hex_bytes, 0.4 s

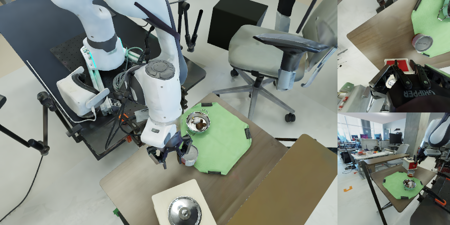R 10 689 280, 9 96 -26, 94 1 33, 48. Camera 810, 0 82 57, 100 0 0

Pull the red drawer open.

78678182A8077D17FE762
